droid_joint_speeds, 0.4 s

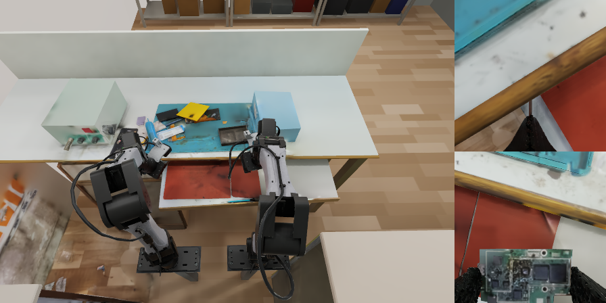R joints -4 81 58 -49 -8 -19, 307 -149 106, 32 11 -94, 27 -96 -2, 66. L joints 20 98 55 -31 19 49, 337 215 25, 34 -22 -91, -52 -85 1, 1. Camera -125 -43 877, 53 -1 -85, -2 -100 0

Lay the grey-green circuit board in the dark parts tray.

[0.30, 0.74, 0.68, 0.05, 0.14, 0.35, 0.40, 0.00, 0.00, 0.00, 0.00, 0.00, 0.00, 1.00]
